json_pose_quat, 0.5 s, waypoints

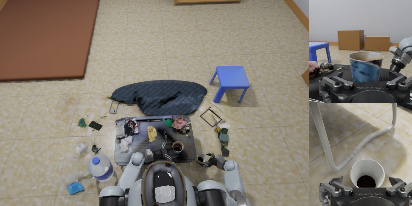R 368 -384 82, 44 46 -77, 71 -70 -1, 102. L 388 -148 308, 26 -96 -14, -97 -26 0, 102. Camera -91 25 1667, 55 -2 -84, -5 -100 -1
{"right": {"position": [0.368, -0.384, 0.082], "rotation": [0.136, -0.868, -0.362, -0.312], "gripper": 0.102}, "left": {"position": [0.388, -0.148, 0.308], "rotation": [0.398, 0.597, -0.459, 0.523], "gripper": 0.102}}

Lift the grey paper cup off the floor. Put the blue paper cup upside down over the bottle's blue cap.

{"right": {"position": [0.379, -0.376, 0.070], "rotation": [0.136, -0.869, -0.359, -0.312], "gripper": 0.053}, "left": {"position": [0.391, -0.159, 0.306], "rotation": [0.398, 0.599, -0.460, 0.521], "gripper": 0.053}}
